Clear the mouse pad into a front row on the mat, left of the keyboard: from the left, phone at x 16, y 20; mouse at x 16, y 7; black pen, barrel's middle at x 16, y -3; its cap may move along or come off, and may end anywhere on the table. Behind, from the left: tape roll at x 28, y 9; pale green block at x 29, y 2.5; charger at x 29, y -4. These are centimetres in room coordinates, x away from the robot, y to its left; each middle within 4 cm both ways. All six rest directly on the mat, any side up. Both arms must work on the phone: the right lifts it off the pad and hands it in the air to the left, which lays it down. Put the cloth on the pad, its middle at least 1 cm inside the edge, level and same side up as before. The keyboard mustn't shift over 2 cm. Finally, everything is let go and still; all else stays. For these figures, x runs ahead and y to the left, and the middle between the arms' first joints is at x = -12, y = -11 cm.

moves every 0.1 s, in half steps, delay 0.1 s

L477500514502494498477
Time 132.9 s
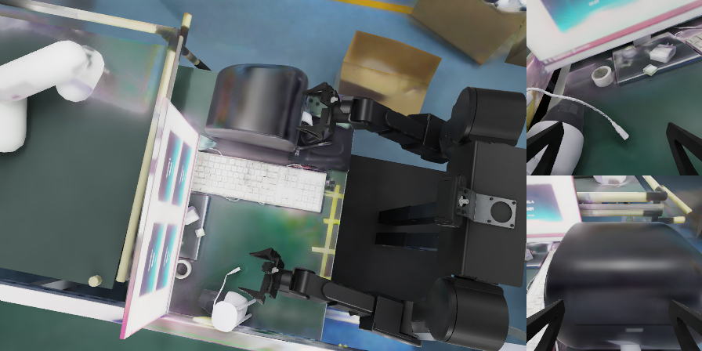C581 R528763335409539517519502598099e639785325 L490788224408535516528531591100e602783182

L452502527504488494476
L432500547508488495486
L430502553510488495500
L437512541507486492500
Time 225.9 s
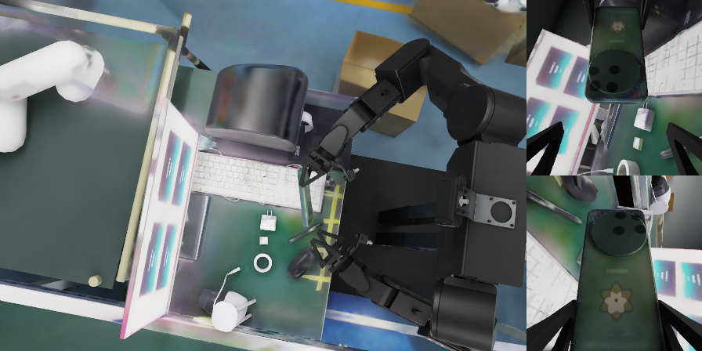C581 R532776285446538425468408476075e610758377 L541783249428506569531592525100e640771174

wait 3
L493498520
L485498541500502500500
L478492559
L472486556
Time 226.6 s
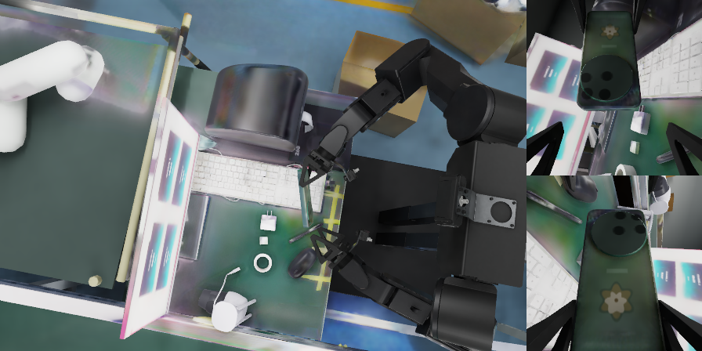C581 R532776285446538425468408476075e610758377 L541784251429509570533592522100e639772174

L478492549504502500500
L485498535
L484500529
L486504527
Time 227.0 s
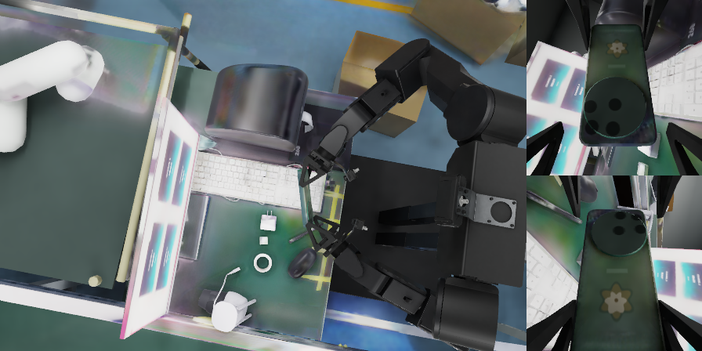C581 R532776285446538425468408476075e610758377 L537780260430506571531592523100e633777180

L488506525
L488506521
L488506521
L490506523
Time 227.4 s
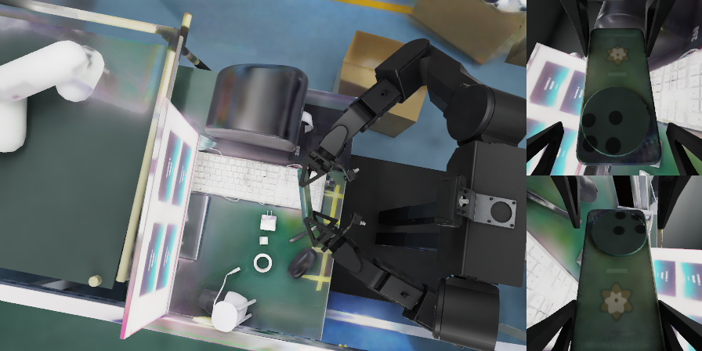C581 R532776285446538425468408476075e610758377 L536780264430506571531592523100e631778183

L488504523
L491506517
L491506511
L493508508
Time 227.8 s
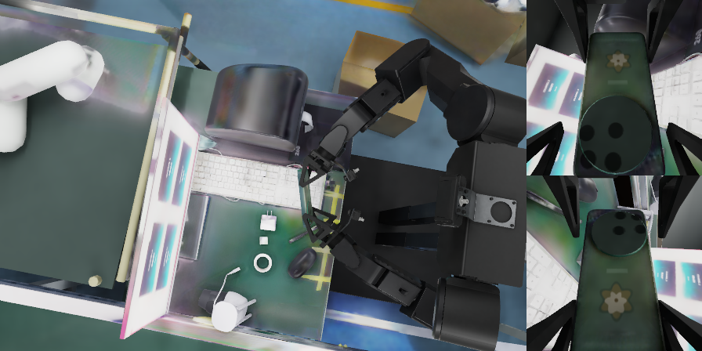C581 R532776285446538425468408476075e610758377 L535780266430506571531592523100e630780185

L495508508
L495506508
L496504506
L498502504
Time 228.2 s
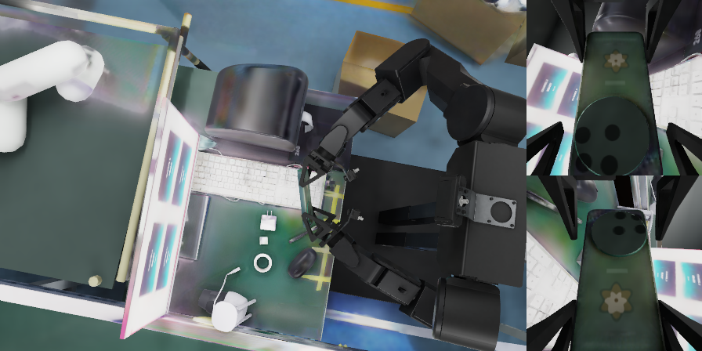C581 R532776285446538425468408476075e610758377 L535780267430506571532592523100e630780185

hold
hold
hold
hold
L500500500500500500460
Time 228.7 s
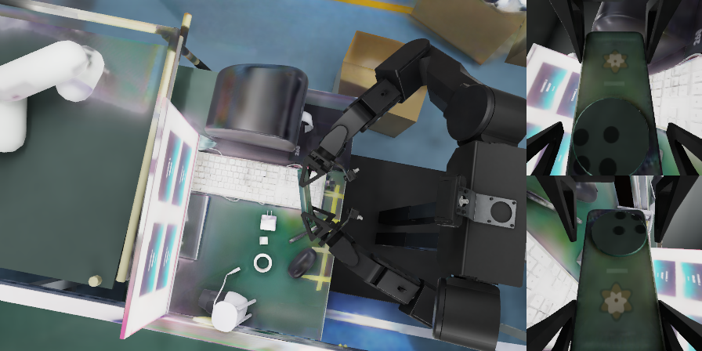C581 R532776285446538425468408476075e610758377 L535781267430506571532592524100e629780186

L500500500500500500460
L500500500500500500460
L500500500500500500460
L500500500500500498460
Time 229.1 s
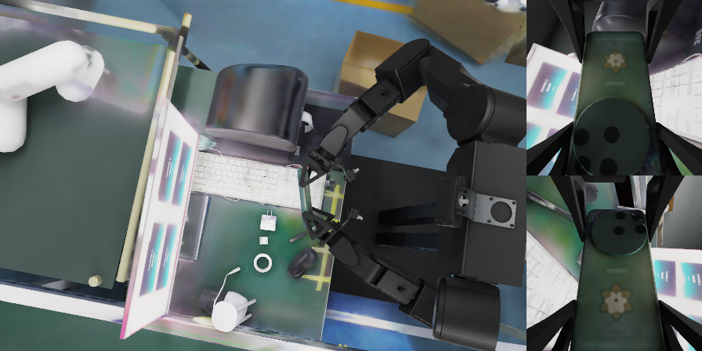C581 R532776285446538425468408476075e610758377 L534781267430506571532592524075e629780186

L500500500500500498460
hold
hold
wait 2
R500498500502498500526
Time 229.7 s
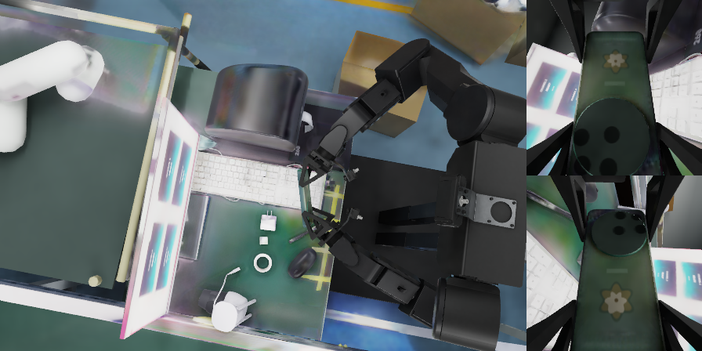C581 R532777285446538425468408476075e610758377 L534781267430506571532592523075e629780186

R500498500502498500526
R498498500500500502524
R500500500500500502506 L498492498
R504504500 L498492498
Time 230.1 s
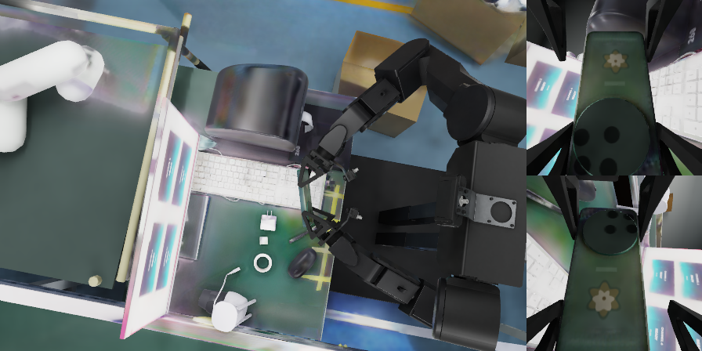C581 R532776285446538425469408476098e609757377 L535782267430509571534591522075e629780186

R504504500 L500494498
R504502500 L500494500
R518492523 L513494485
R535480545 L528494470
